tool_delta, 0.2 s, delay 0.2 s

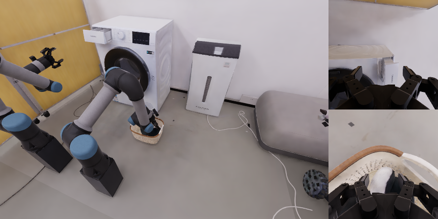R -63 1022 871, 47 88 0, 36 -19 -91, 62. L -824 432 1099, 41 -14 90, -6 -99 -13, 85. Camera 1142, 0 68 73, 100 0 0

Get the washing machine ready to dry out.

R499501509500500500501 L500500500
